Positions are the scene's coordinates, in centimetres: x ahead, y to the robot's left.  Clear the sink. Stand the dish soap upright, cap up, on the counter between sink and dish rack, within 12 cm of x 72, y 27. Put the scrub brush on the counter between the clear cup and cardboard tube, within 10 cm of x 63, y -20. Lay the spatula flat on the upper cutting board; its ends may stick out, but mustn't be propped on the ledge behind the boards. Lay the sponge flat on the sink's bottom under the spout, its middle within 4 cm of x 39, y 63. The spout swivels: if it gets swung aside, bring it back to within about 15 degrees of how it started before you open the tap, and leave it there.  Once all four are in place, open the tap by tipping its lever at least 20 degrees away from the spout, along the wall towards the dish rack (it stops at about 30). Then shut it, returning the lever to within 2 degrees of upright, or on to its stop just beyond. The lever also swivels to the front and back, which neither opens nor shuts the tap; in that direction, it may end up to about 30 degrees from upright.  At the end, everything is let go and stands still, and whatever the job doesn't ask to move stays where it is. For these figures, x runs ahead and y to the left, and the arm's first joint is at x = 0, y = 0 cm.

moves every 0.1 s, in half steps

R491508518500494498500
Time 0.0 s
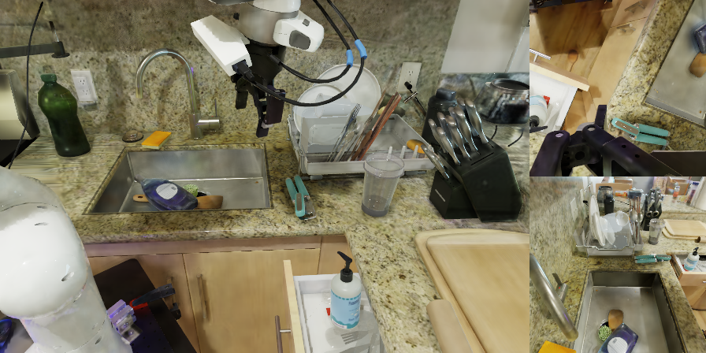C533 R491568402483597519453475585089e402502325

R482514533498486496500
R458534576496470492500
R441550613497456486500
R425566643497444484500
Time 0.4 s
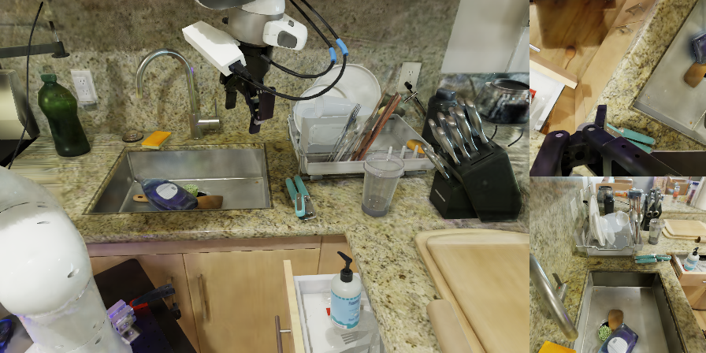C533 R485572413484598515441478578089e404502326

R417574656497438482500
R417576658499434482500
R421574658501434480500
R425574659503434480500
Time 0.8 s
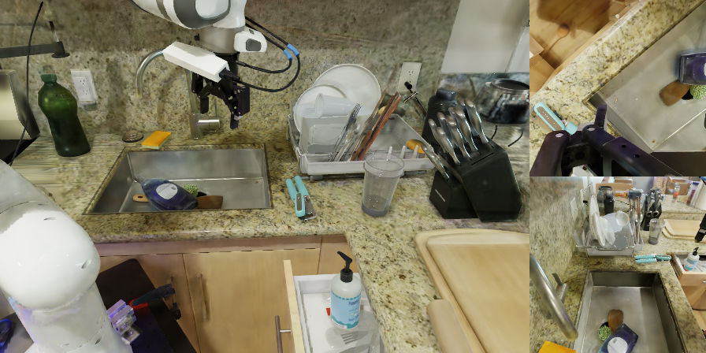C533 R470583437489599511418485555089e409500333

R427572659503434480500
R425572659505434482500
R420570660507432482500
R415572658511434484500
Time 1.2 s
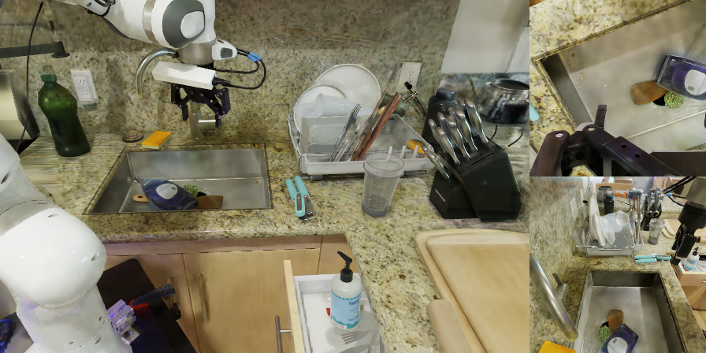C533 R456595459495599511403493525089e414500345

R407574654513434487500
R393580643516434491490
R384584633520436493490
R371588614522438497483
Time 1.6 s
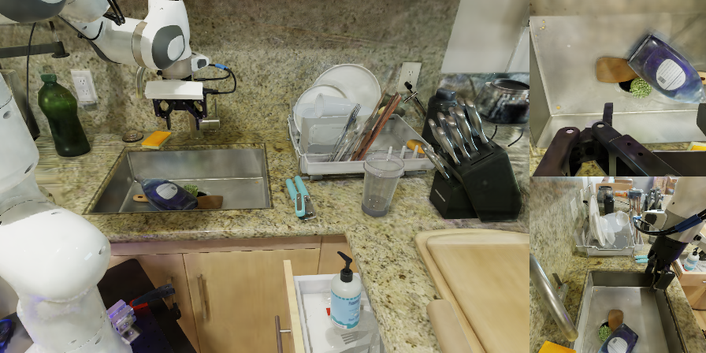C533 R441606477496598517400496496078e419502356

R363590598524440501492
R356596583526440505484
R352602573526440509491
R362614574525438513486
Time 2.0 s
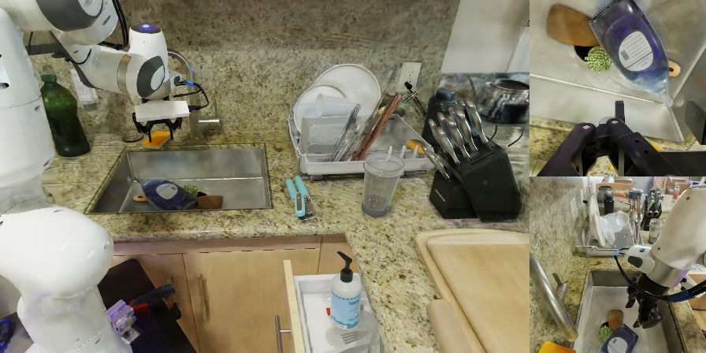C533 R416622491486595527407497462060e422506370

R372622578525434513494
R396632591525432515492
R413636608525430515500
R443618609523442515500
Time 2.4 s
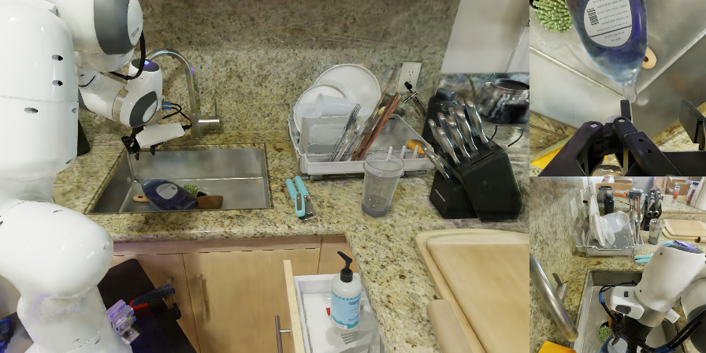C533 R398641500471591529426498432051e428516386

R465598604519452515500
R484568587515466513500
R491542570514474509500
R494516550510484506500
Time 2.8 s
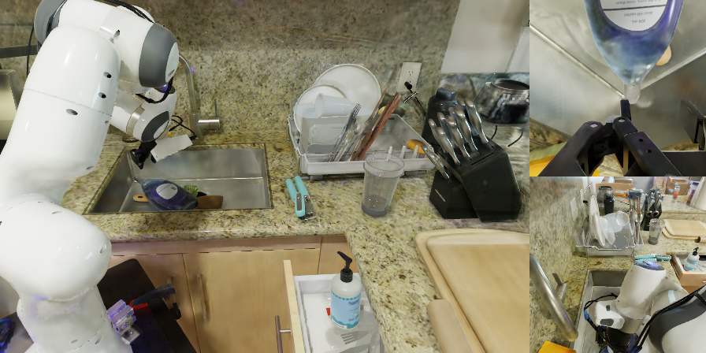C533 R395654510462588528439499421051e436529399

R494500534508490504500
R497492522506494502500
R499490514504494502500
R502490510
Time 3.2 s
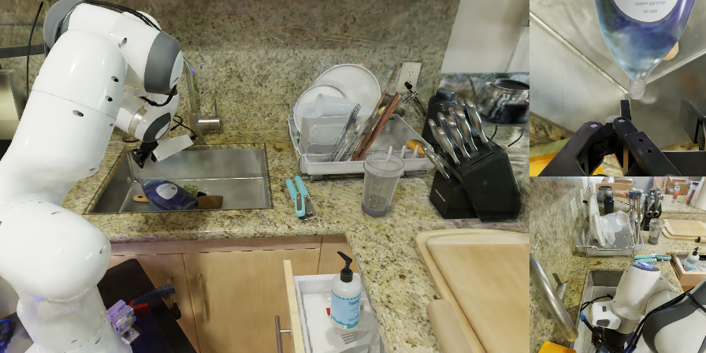C533 R395654512460587529440500420051e437532401

R502492508
R504496504
hold
hold
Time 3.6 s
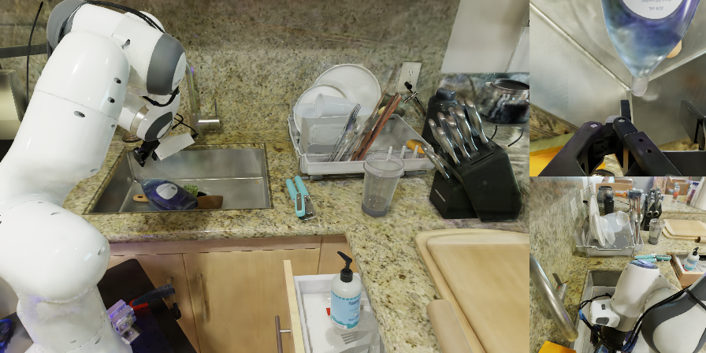C533 R395653513459586530442500419051e438532400

hold
hold
hold
hold
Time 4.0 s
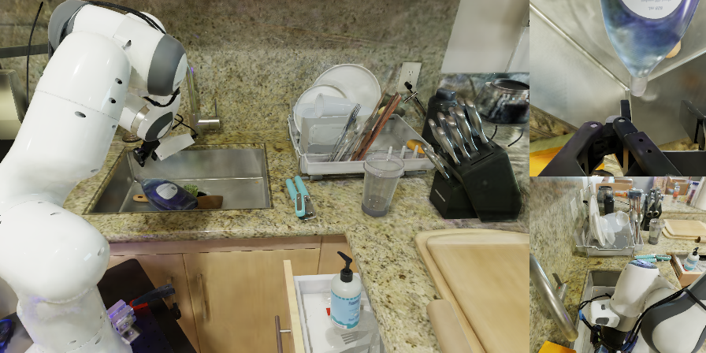C533 R395653513459586529442500419051e438533401

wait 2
R490518508496502494500
R479534515493502488500
R452580536483504477500
R427618555476506467500
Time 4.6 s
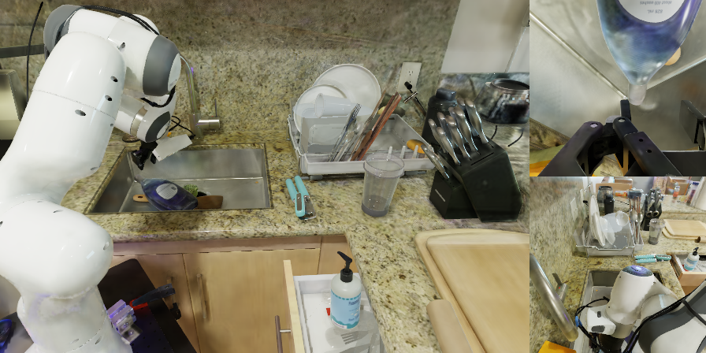C533 R392659514464590524443499418051e433536404

R423644562481506471500
R427654567489506477500
R455632556497506488500
R486606545498506494500
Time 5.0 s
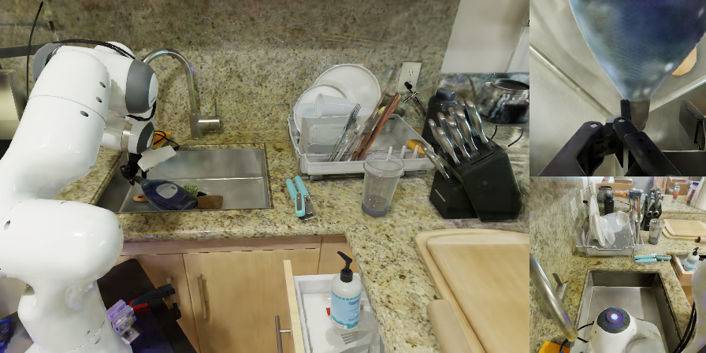C533 R380679519473595517443499418051e419550414

R506560538500506496500
R511528529502506496500
R507504522502506496500
R501496516
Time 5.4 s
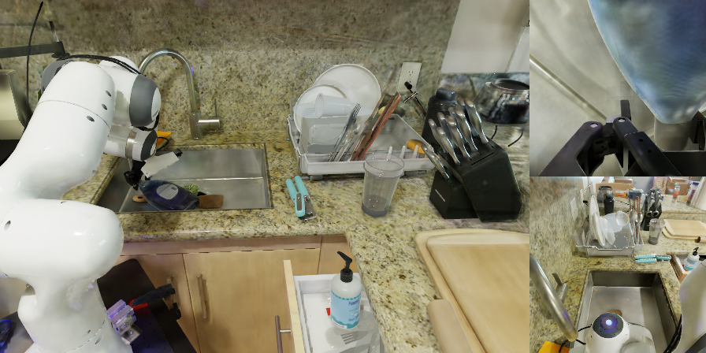C533 R381685522473595518442499419051e418557417

R499494512
R500498508
R500500504500504496460
R500500502500502498460
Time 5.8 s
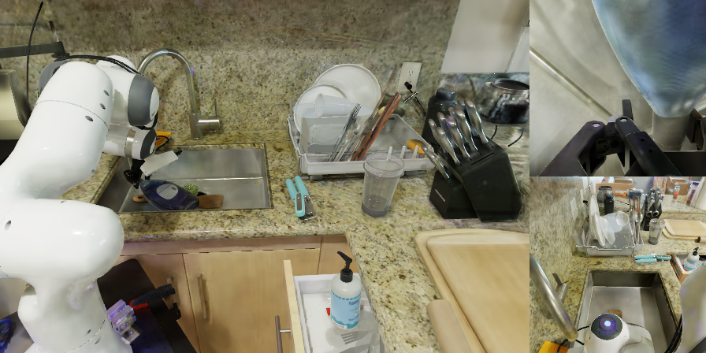C533 R381684523475595518441500419048e417557417

R500500500500500498460
R502500500500500500463
R504500500500500500472
R504500498500500500478
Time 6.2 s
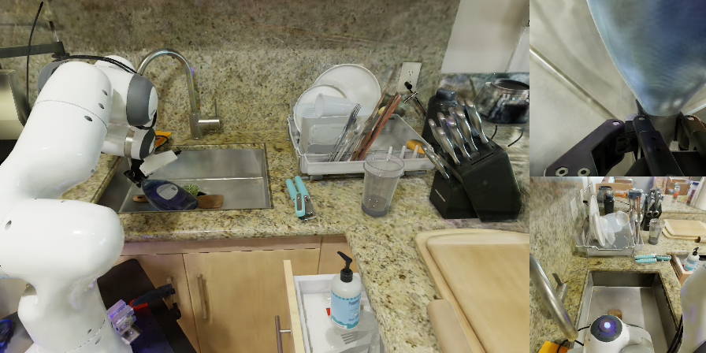C533 R381684523475595519440500420023e417557417

R504500498500500500478
R502502498500500500478
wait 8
R504488490502500502490
R509476482504500506490
R513454469506500508490
R516434457507498512490
R523404443511498517490
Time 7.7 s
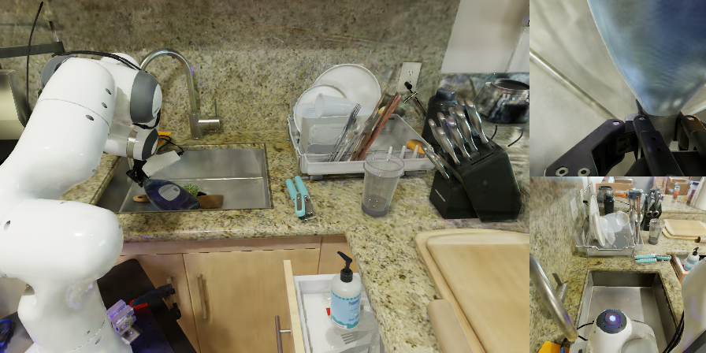C533 R384681522473594521439500420022e421553415

R527382431513496519490
R527382431511496517490
R525392433509496512490
R519410443508498510490
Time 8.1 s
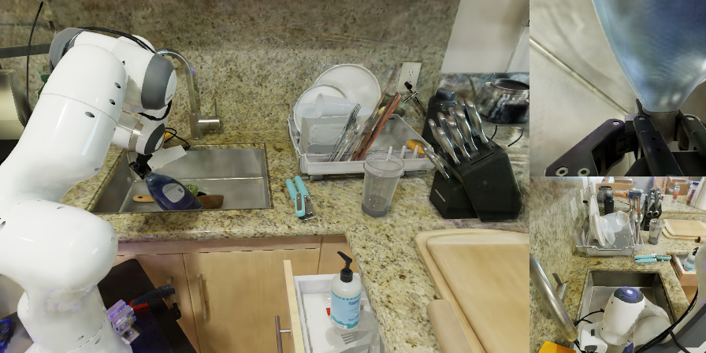C533 R389669516466591525440499420022e431543409

R510424450508498508490
R514408453510502508490
R524386455512506511490
R536354460512518509490
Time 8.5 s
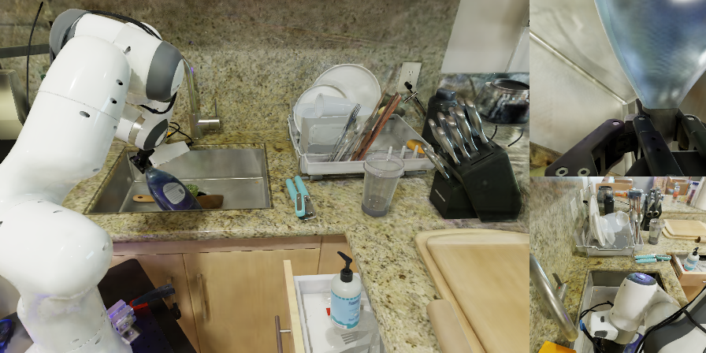C533 R393659512462588529437498422023e436534403

R546330464510526504490
R547316470508534500490
R545310472506542500490
R541308472504546500490
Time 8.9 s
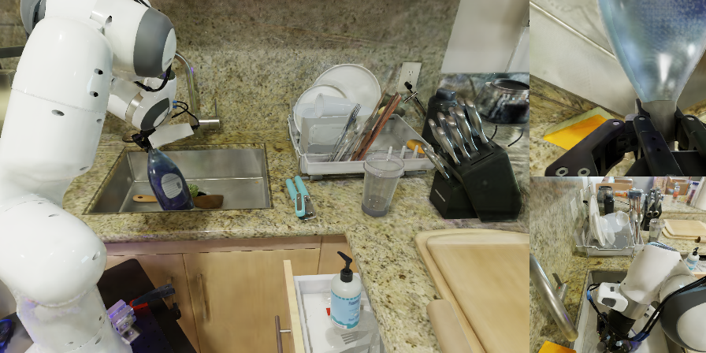C533 R401636512465585539425499434022e436521390

R541310470502546498490
R548312468500548498490
R553314470500550498490
R575322471502560500490
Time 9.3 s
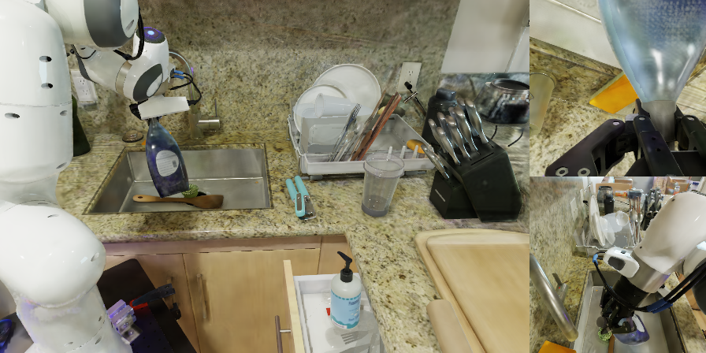C533 R409612511475585546411499454022e427510376

R591330474502568500490
R615354475502578498490
R629374476502586498490
R631408478504584498490
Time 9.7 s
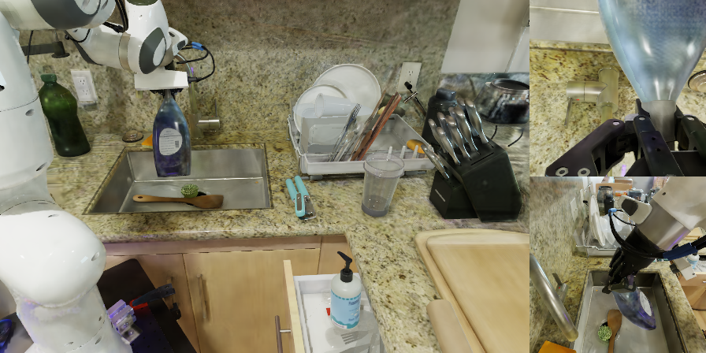C533 R427592510496585553400500491022e422504365

R629432482504582500490
R603456485504566500490
R579468490504552500490
R562470495504542500490
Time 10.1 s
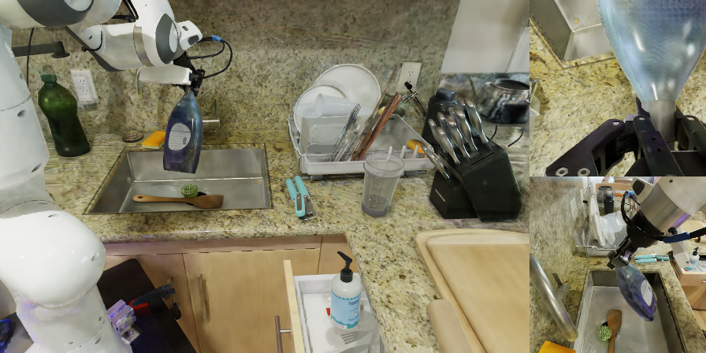C533 R444589508514584552403501525022e422503363

R556468499504538500490
R578464502508548498490
R600462507510560496490
R620464510519570489490
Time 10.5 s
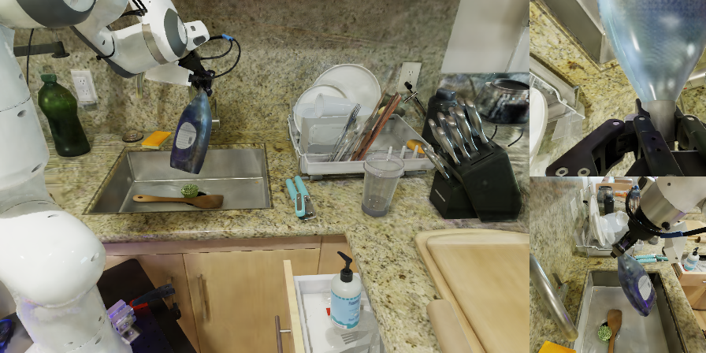C533 R457587505529583548413502549022e423504363

R630466512525578483490
R623468516531576475490
R585470520527556481490
R579468524529556475490
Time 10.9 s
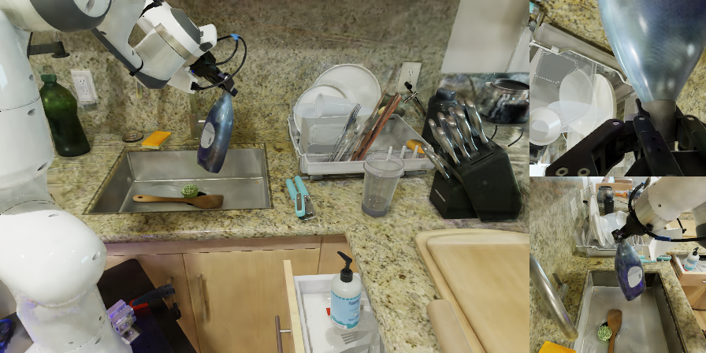C533 R476587504554573542436503577022e426505367

R577466524530558467490
R583462524530562457490
R567466527526552461490
R551470530522540467490
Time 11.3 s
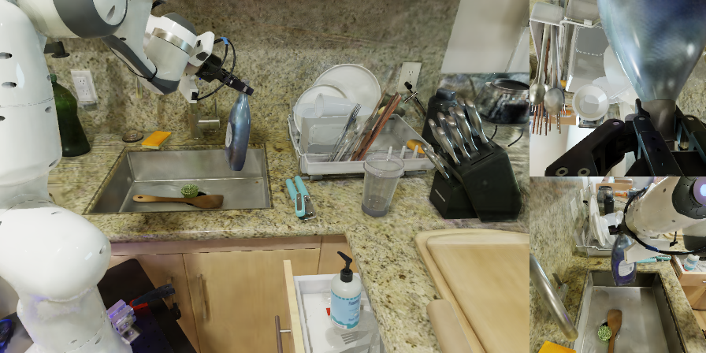C533 R488585503576557531460504592023e428508372

R537472530517528475490
R529472527513522479490
R515472523509514484490
R503472522506506490490
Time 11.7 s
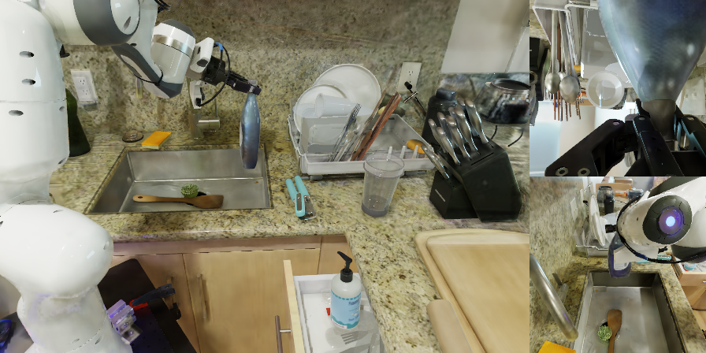C533 R494585504586546522474501597023e429511379

R495474520504502494490
R491474518
R491474516
R491474516
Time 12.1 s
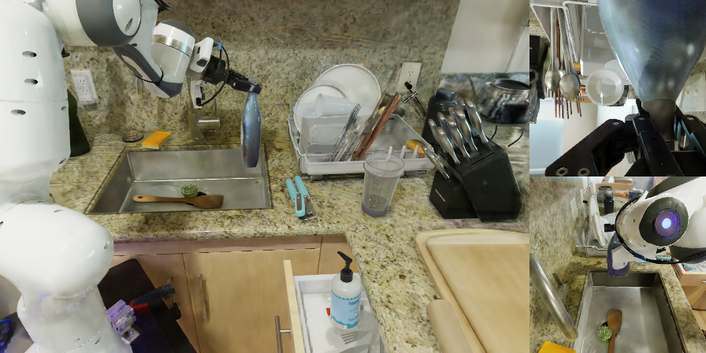C533 R494584505587544522475501597023e429512380

R491480514
R496488510
R498496506
hold
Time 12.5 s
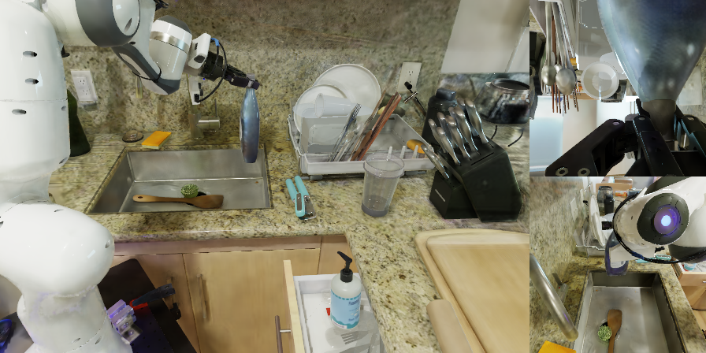C533 R493582507587543523475500597023e429512380

hold
hold
hold
hold
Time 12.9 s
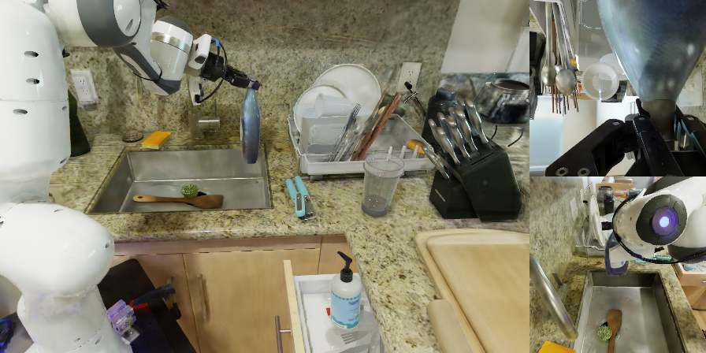C533 R494582507587543522475500597023e429512380

hold
hold
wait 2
R514502499500502500490
R530504499500504500490
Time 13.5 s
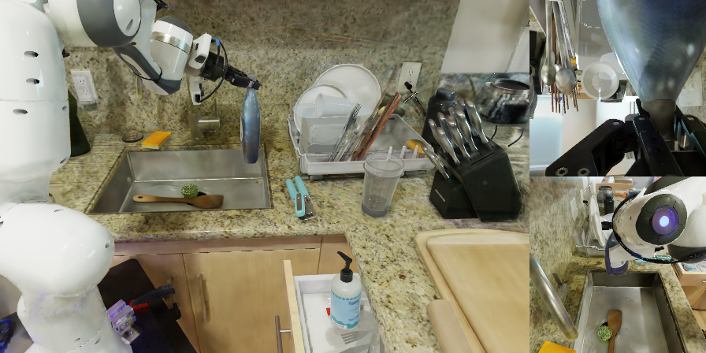C533 R494582507587543522475501597023e429512381

R564508501500510498490
R592512504500514496490
R608518509500516494490
R614522513502516494490
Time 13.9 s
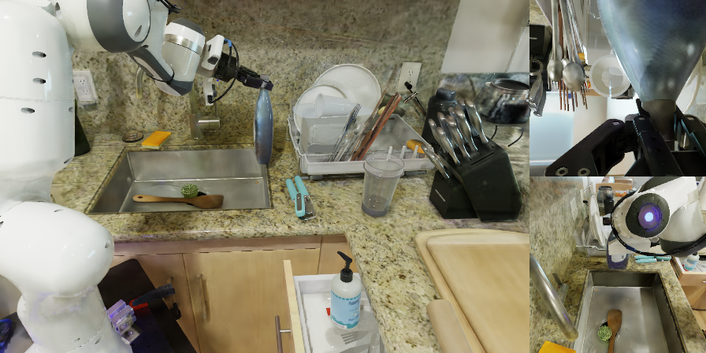C533 R504582506589541517481501598023e431514383

R587534514502512496490
R559542515502508498490
R530542511
R512538511
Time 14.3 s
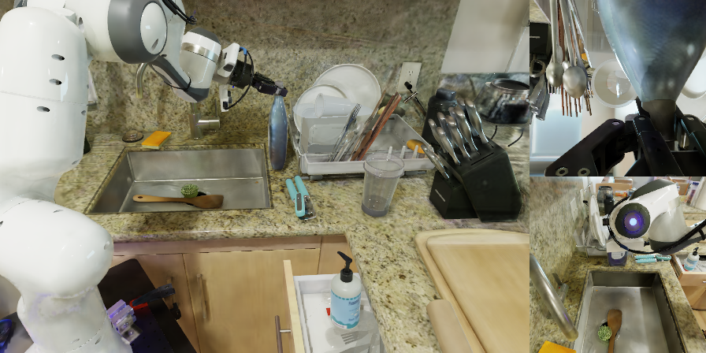C533 R515588507591540512485503599023e435519389

R504522506
R504510504
R502502504506502500490
hold
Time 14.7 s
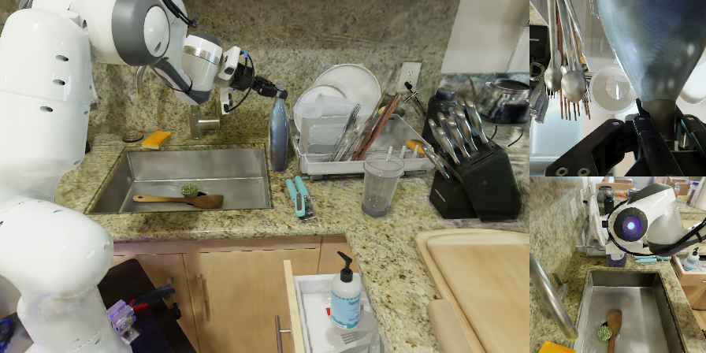C533 R515590508591540512485503599023e436520390

R502504502
R502506500
R500506500
R500504500
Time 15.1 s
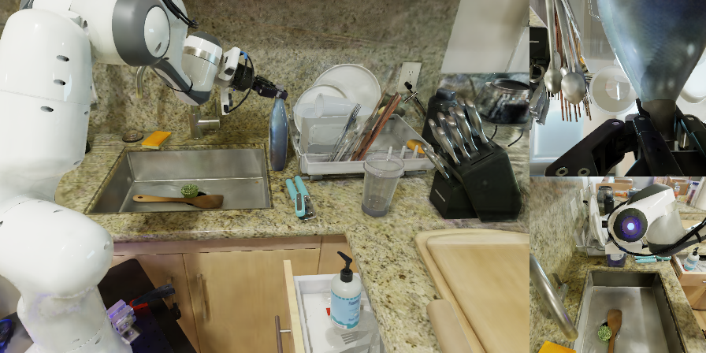C533 R515590508591540512486501599023e436520390

hold
hold
hold
hold
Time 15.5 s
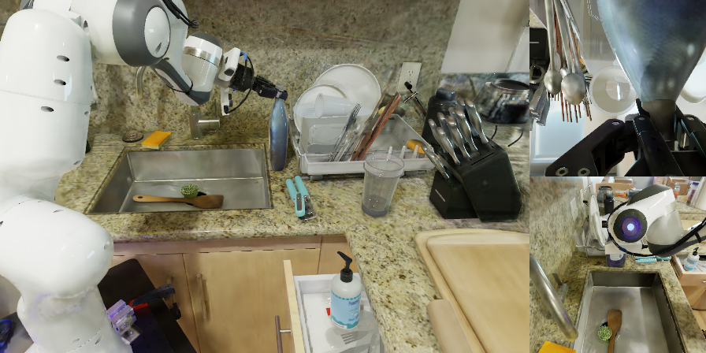C533 R515590508591540512486500599023e436521390

R500500500500500500533
R500500500500500500533
R500500500500500500532
R498506498498500502524
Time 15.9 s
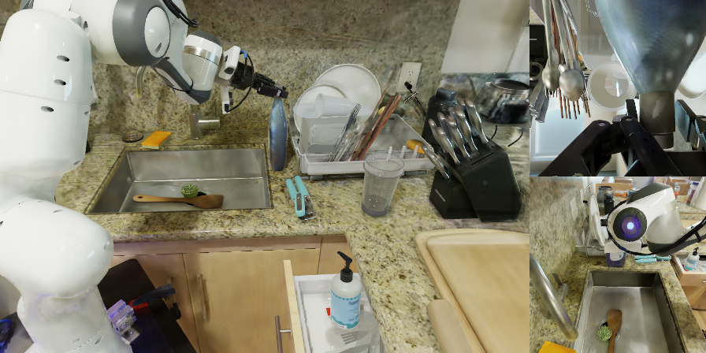C533 R516588508591539513486500599046e436521390

R498512496498500502514
R498514494498500502505
R498514494
R498512494
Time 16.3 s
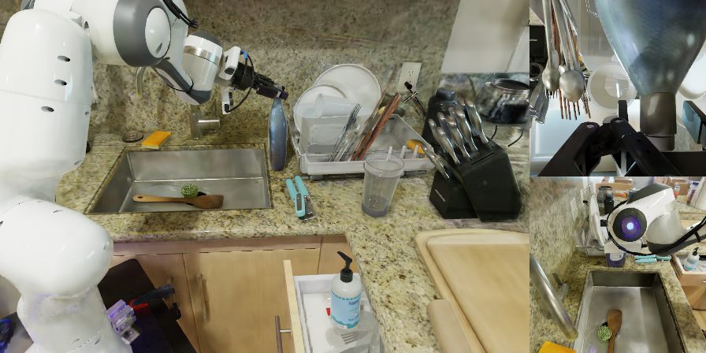C533 R516589508591539513486500599055e436521390

R498510496
R496506496
R498502496
hold
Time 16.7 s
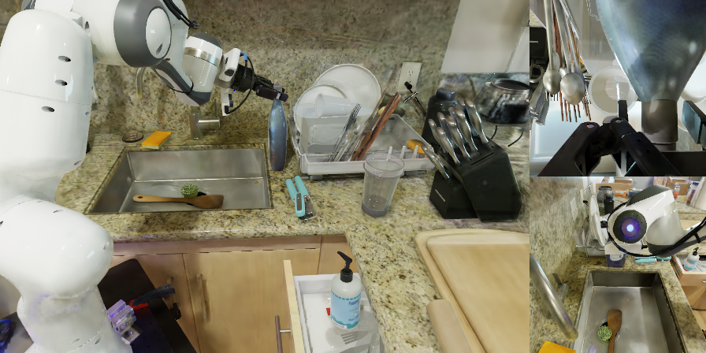C533 R516590508591539513486501599055e436521390

hold
R480490495
R462482494
R427474485500494506500
R399466473497490512500
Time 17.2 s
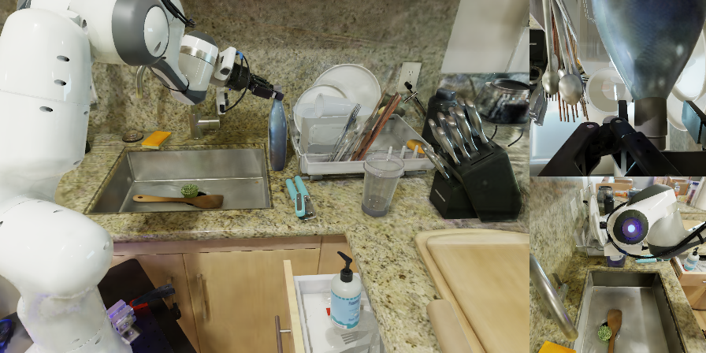C533 R510589509590541514484500599055e435519388

R392480457493474528500
R394496445488460539500
R415508438486454543500
R437514433484454541500
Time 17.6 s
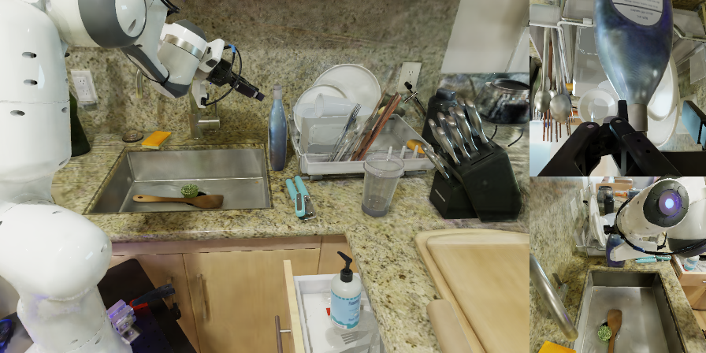C533 R495590505577558526467500595055e431511378

R431528433478446545500
R413542436474438547500
R394554445472430545507
R386558451472428539507
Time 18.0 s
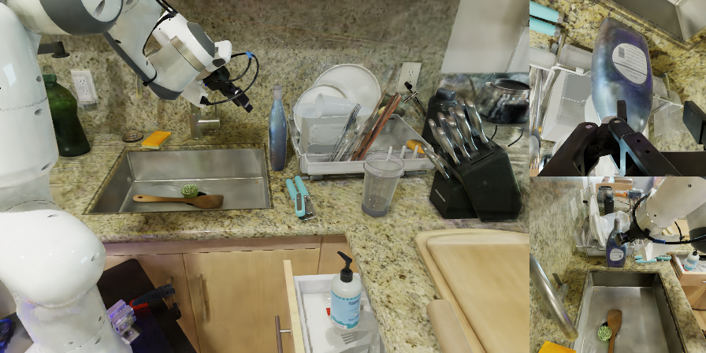C533 R483598497550579536440501580060e429506367

R416540464481446525505
R425538474485452517500
R431536483487454511500
R424546488485450511509
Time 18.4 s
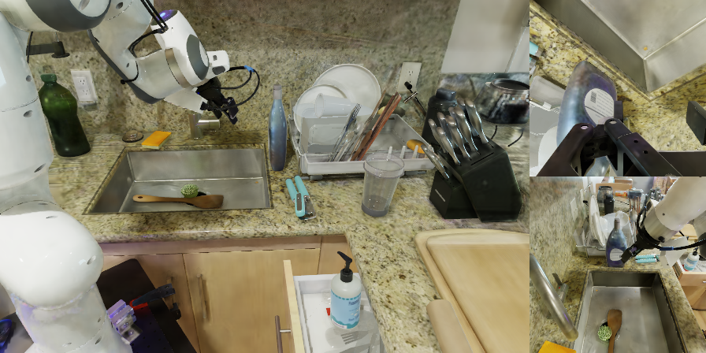C533 R471605494532587538423501564062e427504364

R420550490485448511509
R424550494486450509510
R428550499488452509500
R414574508484442509510
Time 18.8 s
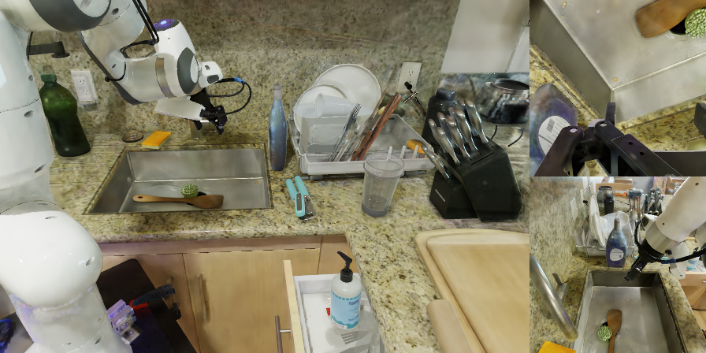C533 R456614491516592535408501539075e427505366

R397598515478432509507
R390628531474430507511
R392646547474432507505
R412652574478442505506
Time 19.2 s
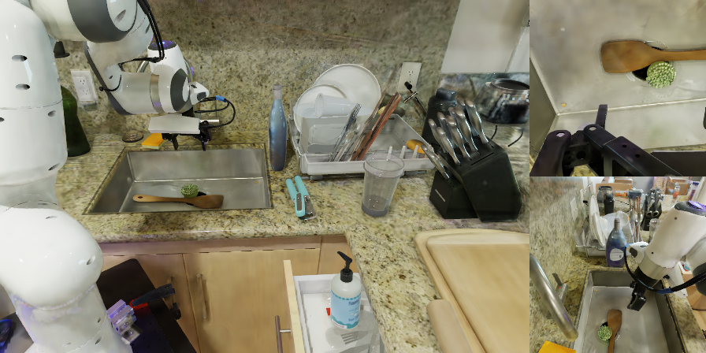C533 R441630491504596527400502510087e430508373

R430654593480452503500
R458634594486466501500
R478612591490478500500
R498582576494486498500
